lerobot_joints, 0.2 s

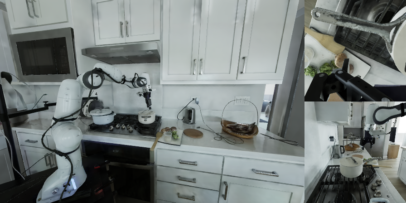R joints 20 13 -7 -90 -3 109 31, 642 138 243, 10 -4 -99, 31 95 -1, 87. Camera 113 -724 486, 54 82 -17, 83 -55 0
{"j1.pos": 20.4, "j2.pos": 13.0, "j3.pos": -7.4, "j4.pos": -90.2, "j5.pos": -2.9, "j6.pos": 108.9, "j7.pos": 31.0, "grip.pos": 100}

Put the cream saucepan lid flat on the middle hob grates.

{"j1.pos": 26.2, "j2.pos": 24.2, "j3.pos": -8.0, "j4.pos": -74.5, "j5.pos": 0.8, "j6.pos": 107.9, "j7.pos": 41.2, "grip.pos": 100}
